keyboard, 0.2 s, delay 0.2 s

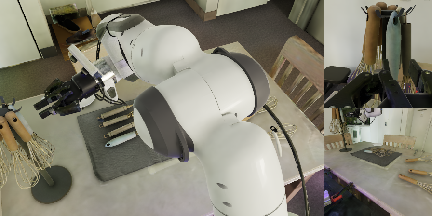R -332 613 495, -78 9 -62, -62 2 79, 34. Camera 958, 0 77 63, 100 0 0

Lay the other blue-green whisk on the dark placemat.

-
